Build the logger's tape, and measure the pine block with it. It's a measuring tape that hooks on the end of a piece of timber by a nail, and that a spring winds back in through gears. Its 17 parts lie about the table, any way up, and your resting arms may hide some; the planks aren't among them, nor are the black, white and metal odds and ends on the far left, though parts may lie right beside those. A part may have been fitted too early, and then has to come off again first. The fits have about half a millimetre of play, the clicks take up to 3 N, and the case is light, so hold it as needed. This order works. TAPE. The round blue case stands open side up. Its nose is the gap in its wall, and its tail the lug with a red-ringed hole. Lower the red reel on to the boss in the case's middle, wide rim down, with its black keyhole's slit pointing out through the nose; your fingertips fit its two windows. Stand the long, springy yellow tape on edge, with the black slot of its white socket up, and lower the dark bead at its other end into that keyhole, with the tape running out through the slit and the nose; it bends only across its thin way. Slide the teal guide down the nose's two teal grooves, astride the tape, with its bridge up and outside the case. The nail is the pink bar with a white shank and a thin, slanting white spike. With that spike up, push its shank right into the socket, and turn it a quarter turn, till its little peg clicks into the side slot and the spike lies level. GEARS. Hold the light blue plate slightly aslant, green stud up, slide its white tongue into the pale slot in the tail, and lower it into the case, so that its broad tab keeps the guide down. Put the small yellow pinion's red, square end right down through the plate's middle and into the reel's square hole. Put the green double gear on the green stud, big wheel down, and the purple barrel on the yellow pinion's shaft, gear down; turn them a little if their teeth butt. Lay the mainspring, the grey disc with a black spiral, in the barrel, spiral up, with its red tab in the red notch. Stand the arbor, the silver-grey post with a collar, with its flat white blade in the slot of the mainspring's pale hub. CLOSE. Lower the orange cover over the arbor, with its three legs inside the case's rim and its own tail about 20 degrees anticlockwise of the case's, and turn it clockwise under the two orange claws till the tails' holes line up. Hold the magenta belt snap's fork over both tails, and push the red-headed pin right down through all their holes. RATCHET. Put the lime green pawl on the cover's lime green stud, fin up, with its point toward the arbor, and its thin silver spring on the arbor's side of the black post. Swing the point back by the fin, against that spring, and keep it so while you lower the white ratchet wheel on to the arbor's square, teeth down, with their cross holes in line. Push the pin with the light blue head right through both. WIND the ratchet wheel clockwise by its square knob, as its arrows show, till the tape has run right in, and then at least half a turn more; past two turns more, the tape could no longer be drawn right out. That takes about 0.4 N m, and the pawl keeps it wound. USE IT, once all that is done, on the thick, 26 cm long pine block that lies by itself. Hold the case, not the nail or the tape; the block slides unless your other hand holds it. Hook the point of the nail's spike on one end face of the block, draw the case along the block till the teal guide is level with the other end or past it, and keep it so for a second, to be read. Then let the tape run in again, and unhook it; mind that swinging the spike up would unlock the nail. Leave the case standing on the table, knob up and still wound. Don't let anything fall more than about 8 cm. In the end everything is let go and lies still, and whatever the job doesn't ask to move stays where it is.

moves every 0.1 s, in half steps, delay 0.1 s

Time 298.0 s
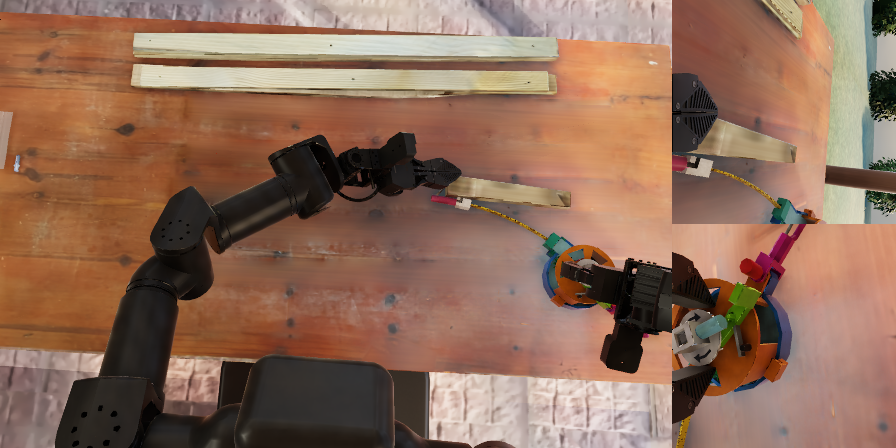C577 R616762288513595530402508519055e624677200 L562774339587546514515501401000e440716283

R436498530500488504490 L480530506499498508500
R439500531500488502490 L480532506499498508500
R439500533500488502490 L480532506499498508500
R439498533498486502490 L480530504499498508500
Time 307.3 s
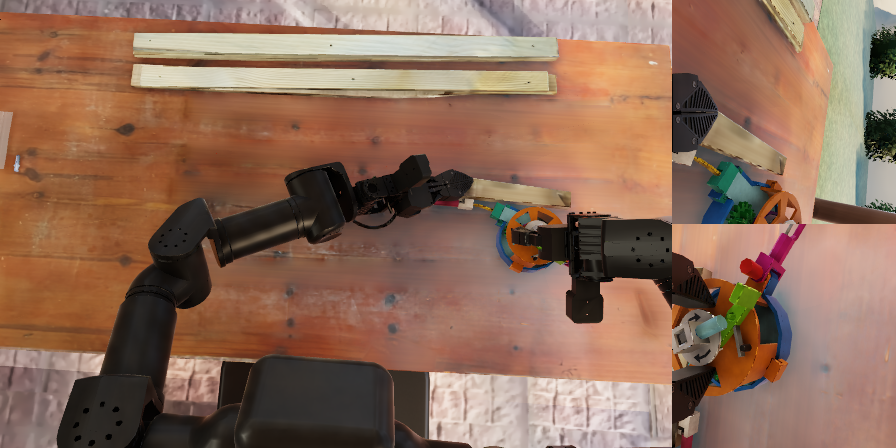C577 R595762306505595531400507496055e624676223 L568774335584545530533500406000e438721280

R508500497 L469566493495498514500
R506500497 L469566493495498514500
R504502500 L469566493495498514500
L469566493495498514500
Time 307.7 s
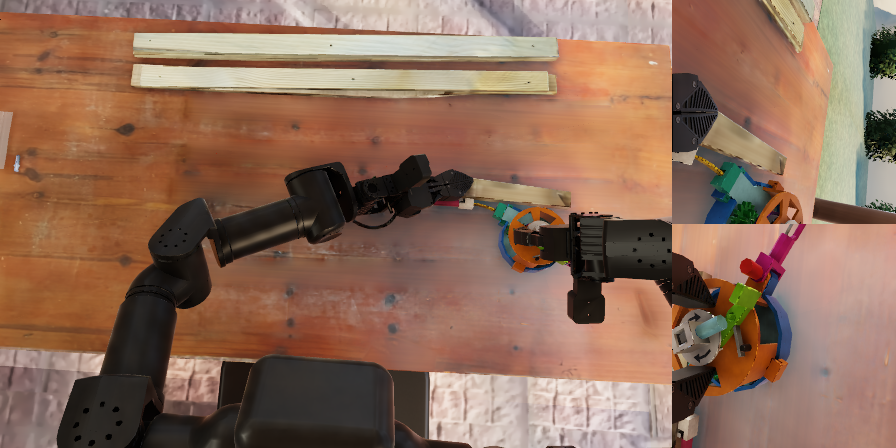C577 R596762306506595531400507497055e624676222 L568774335584545530533500406000e438721280

L469566493495498514500
L469566493495498514500
L469566493495498514500
L469566493495498514500
L469566493495498514500
L469566493495498514500
R512500499 L469566493495498514500
R524500498 L469566493495498514500
R536498495500498502490 L469566493495498514500
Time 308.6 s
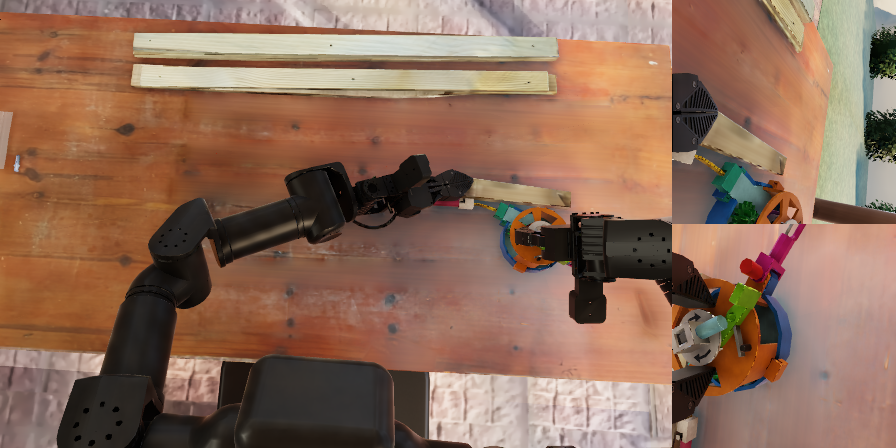C577 R597762306506595531400507496055e625675222 L568774335584545530533500406000e438721280

R542496496 L469566493495498514500
R544496498 L469566493495498514500
R542496498502500500490 L469566493495498514500
R540496497 L469566493495498514500
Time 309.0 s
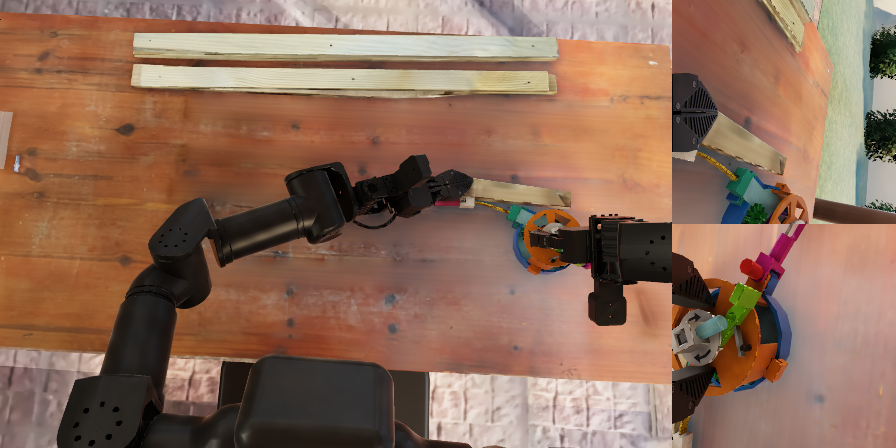C577 R604762305504595531400506495055e625675220 L568774335584545530533500406000e438721280

R544496496500500498490 L469566493495498514500
R542496496 L469566493495498514500
R542496496502498500490 L469566493495498514500
R546496496 L469566493495498514500
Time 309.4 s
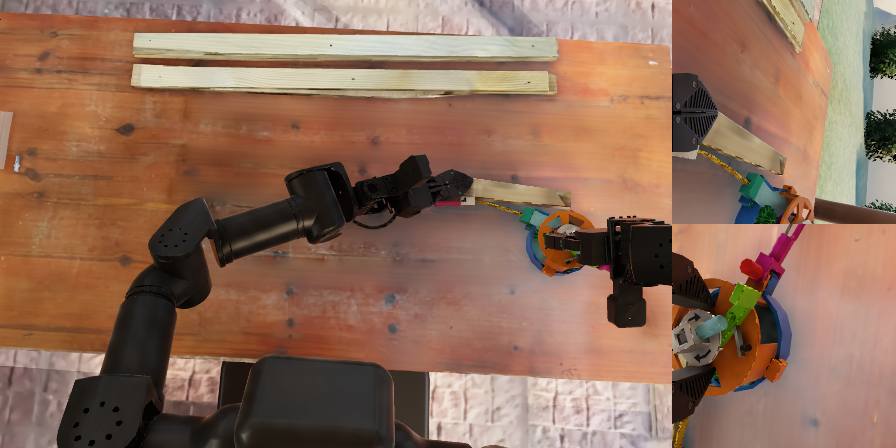C577 R611762304503595531400506493055e625675218 L568774335584545530533500406000e438721280

R548496496 L469566493495498514500
R542496496 L469566493495498514500
R542496496500500500490 L469566493495498514500
R548496496 L469566493495498514500
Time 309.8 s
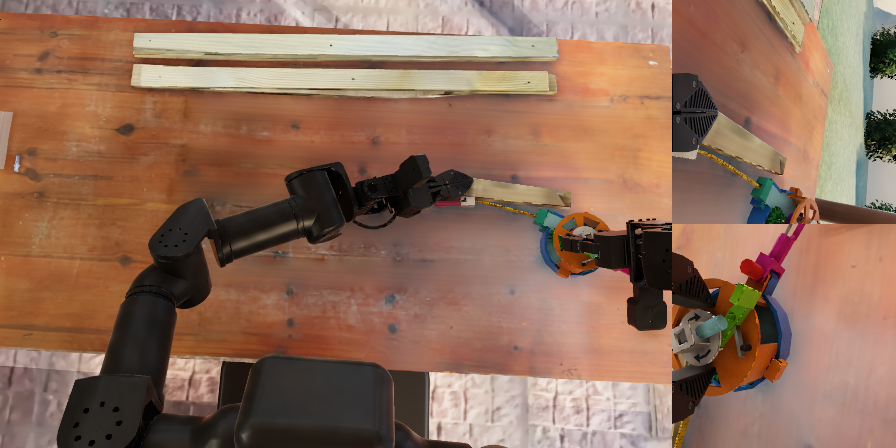C577 R620762303502595531400505492055e625675216 L568774335584545530533500406000e438721280

R546494496 L469566493495498514500
R546494496502500498490 L469566493495498514500
R544496496 L469566493495498514500
R544496496 L469566493495498514500
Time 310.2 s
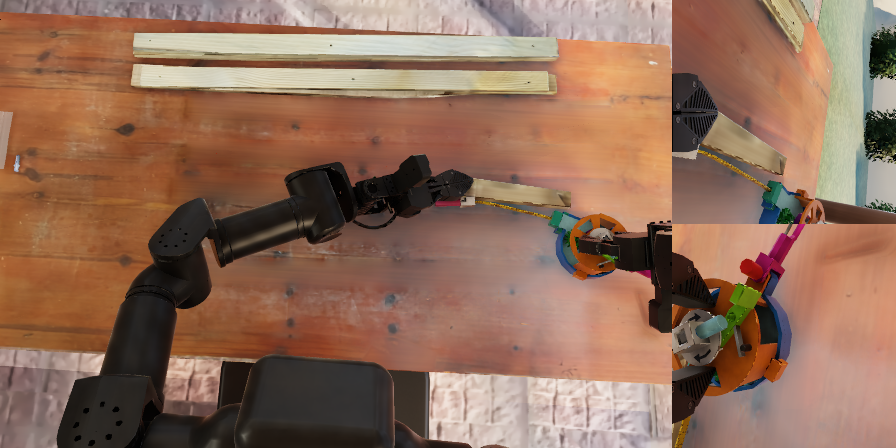C577 R626762302502595531401505491055e625674215 L568774335584545530533500406000e438721280

R544496496500500500490 L469566493495498514500
R548498496 L469566493495498514500
R550498496502500498490 L469566493495498514500
R540498495 L469566493495498514500
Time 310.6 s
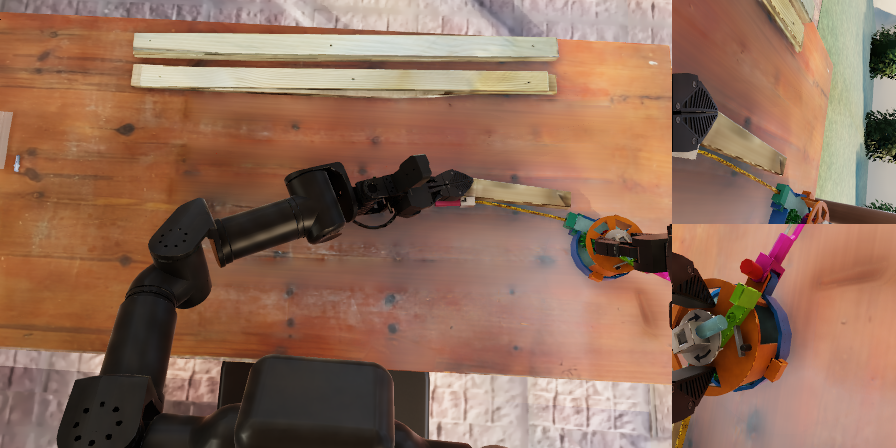C577 R634762302501595531401505489055e625674214 L568774335584545530533500406000e438721280

R538498495 L469566493495498514500
R524496498 L469566493495498514500
R510496499 L469566493495498514500
R506496501 L469566493495498514500
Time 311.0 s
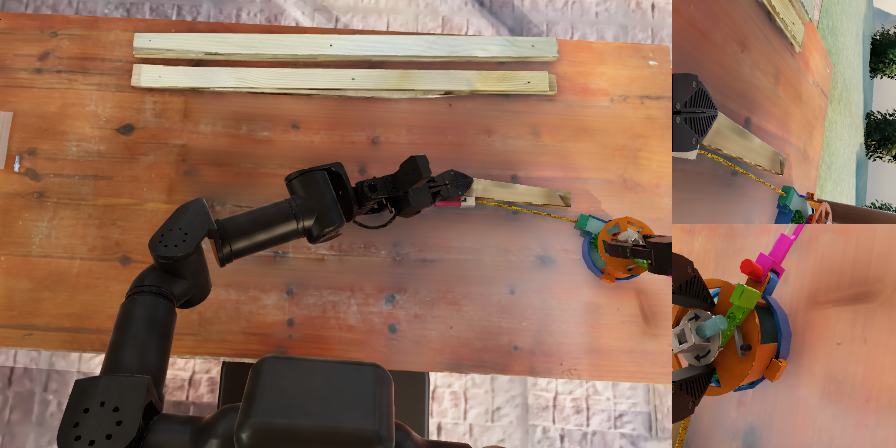C577 R639762301501595532401505489055e625674213 L568774335584545530533500406000e438721280

R506496501 L469566493495498514500
R506496501 L469566493495498514500
R504496500 L469566493495498514500
R504496500 L469566493495498514500
R504498500 L469566493495498514500
R504498500 L469566493495498514500
R504498500 L469566493495498514500
R504498500 L469566493495498514500
L469566493495498514500
L469566493495498514500
L469566493495498514500
L469566493495498514500
L469566493495498514500
L469566493495498514500
L469566493495498514500
L469566493495498514500
R486500503 L469566493495498514500
R470500505 L469566493495498514500
R448498507500500500490 L469566493495498514500
